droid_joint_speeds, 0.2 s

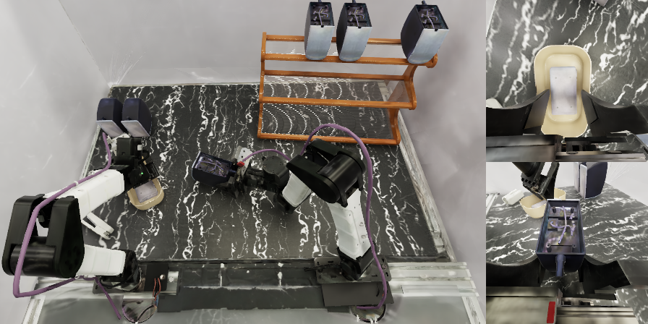R joints 40 120 35 79 -29 -3, 291 49 49, 34 93 -11, 94 -35 0, 61. L joints -6 81 36 -11 -20 -27, 305 318 39, 56 29 -78, 48 -88 1, 69. Camera -139 -20 849, 51 0 -86, -4 -100 -2

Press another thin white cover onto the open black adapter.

[0.00, 0.00, -0.01, 0.01, 0.00, 0.00, 0.57, -0.01, 0.00, 0.00, -0.01, -0.02, -0.01, 0.26]
